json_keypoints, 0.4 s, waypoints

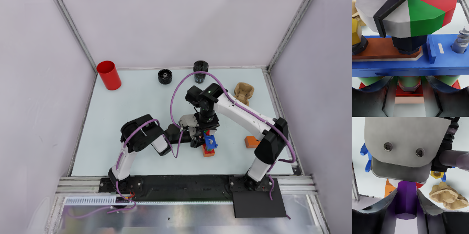R 222 -117 193, 0 -1 -100, 96 29 -1, 26. L 222 -110 71, 14 -99 -6, -99 -14 -1, 36. Camera -183 30 969, 51 1 -86, 0 -100 -2
{"right": {"points": [223.0, -116.4, 313.3, 200.5, -123.8, 193.4, 244.4, -110.5, 193.1]}, "left": {"points": [205.1, 8.9, 77.8, 194.0, -113.6, 70.7, 249.2, -106.0, 71.5]}}

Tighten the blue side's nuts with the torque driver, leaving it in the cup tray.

{"right": {"points": [213.1, -118.8, 311.5, 197.2, -116.3, 191.4, 229.7, -120.1, 191.5]}, "left": {"points": [205.1, 8.9, 77.8, 201.9, -112.5, 70.9, 241.4, -107.0, 71.5]}}
